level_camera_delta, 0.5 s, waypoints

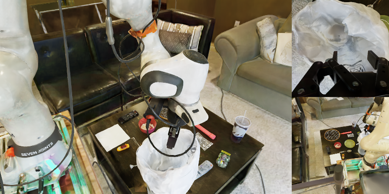R 84 535 459, -11 99 6, 29 -2 96, 62. Camera 899, -1 59 81, 100 2 0

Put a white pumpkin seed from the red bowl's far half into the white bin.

R486471498498501502522
